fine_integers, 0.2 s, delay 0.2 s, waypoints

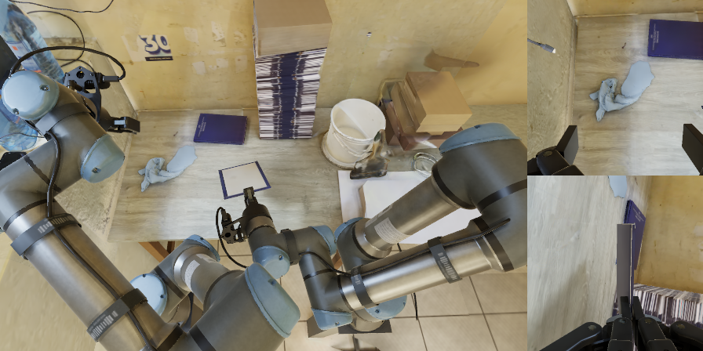R 297 46 206, 84 21 -50, 48 16 86, 3. L 372 371 419, 49 2 -87, 1 -100 -2, 87. Camera -132 14 1024, 51 -2 -86, -2 -100 1
29705,4601,20643,13767,18222,10178,326,37205,37145,41948,-30148,-53,-7902,8717

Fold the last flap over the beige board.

35461,9950,19604,14242,18494,9731,0,37223,37121,41939,-30150,-85,-7924,8700
